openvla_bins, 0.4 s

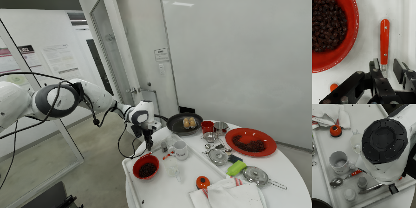R -51 305 875, 2 96 29, -39 -26 88, 29. Camera 666, -21 -90 -39

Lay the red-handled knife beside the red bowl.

128 145 133 128 127 129 82
